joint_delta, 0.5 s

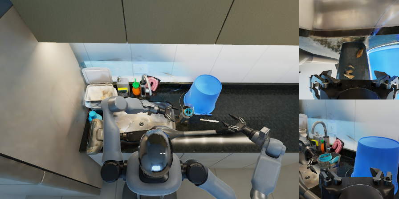R joints -125 36 116 98 60 -23 -71, 337 -493 266, 76 57 -31, 60 -80 1, 79. L joints 131 85 -61 -82 67 38 -37, 454 -220 82, -11 -96 -27, 99 -13 4, 102. Camera -145 33 1204, 56 -1 -83, 0 -100 2

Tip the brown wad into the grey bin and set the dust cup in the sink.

R474374426517531569492499 L542508441526545457539501
